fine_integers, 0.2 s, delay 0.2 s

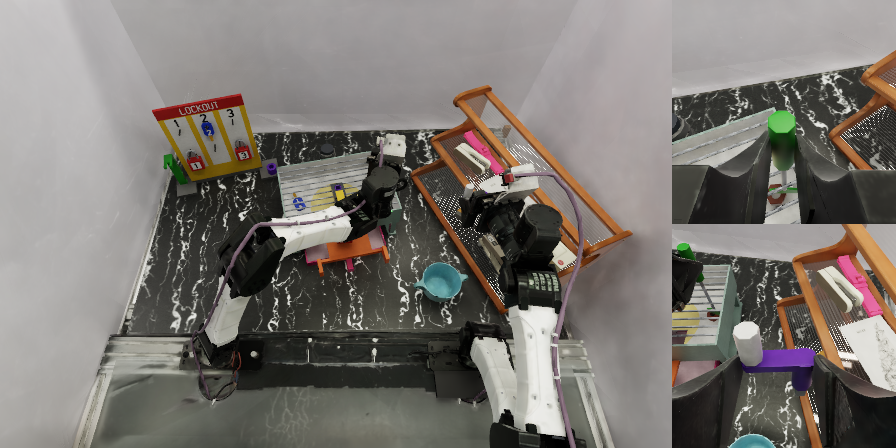R 269 -286 303, 97 18 -16, 18 -98 -1, 57. L 437 -105 239, 99 -17 -3, -17 -98 -3, 18. Camera -192 2 962, 51 2 -86, 1 -100 -2
26924,-28627,30257,-22925,-2020,-19517,5669,43729,-10464,23931,21788,-2210,21180,1788

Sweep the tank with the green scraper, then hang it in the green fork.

26918,-28626,30239,-22933,-2019,-19504,1608,43300,-11242,24737,18867,-5865,18904,0
